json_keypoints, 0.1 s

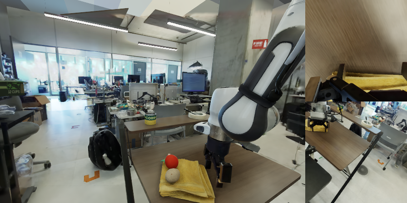R 553 127 10, 1 3 -100, -91 42 0, 89. Camera 266 513 372, 90 -39 -17, -39 -92 3
{"arm": {"points": [552.0, 123.4, 130.1, 602.8, 103.8, 10.1, 504.0, 149.7, 10.3]}}

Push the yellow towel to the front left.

{"arm": {"points": [558.7, 151.0, 129.3, 608.2, 130.2, 8.9, 507.9, 172.8, 9.6]}}
